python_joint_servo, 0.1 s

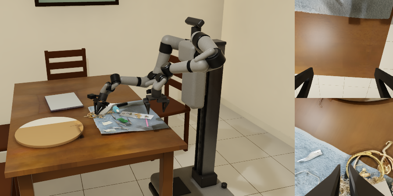R joints -11 4 -5 -94 -34 66 -48, 583 -172 33, 45 21 -87, 43 -90 0, 12. L joints -55 73 -74 -141 -6 58 -57, 313 181 144, 2 0 -100, -100 -1 -2, 89. Camera 916 1697 819, -32 -88 -34, -94 34 0
right.servo_j([-0.189, 0.063, -0.086, -1.644, -0.592, 1.145, -0.843])
right.gripper.move(0.012)
left.servo_j([-0.961, 1.272, -1.291, -2.461, -0.103, 1.012, -1.002])
left.gripper.move(0.089)

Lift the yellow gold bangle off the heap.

right.servo_j([-0.187, 0.062, -0.081, -1.638, -0.593, 1.132, -0.841])
